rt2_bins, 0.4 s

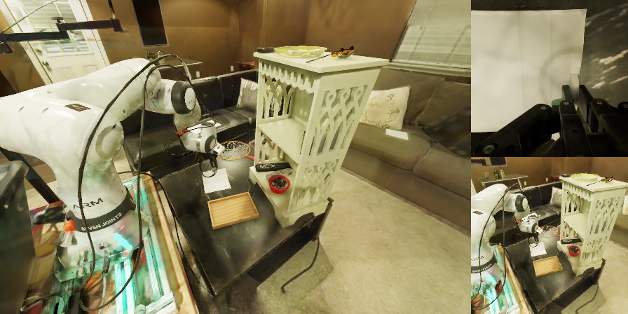R 470 455 64, 2 4 -100, 28 96 5, 9. Camera 138 -424 824, 40 71 -58, 86 -51 -3

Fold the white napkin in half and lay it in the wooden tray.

0 126 98 184 126 128 132 255
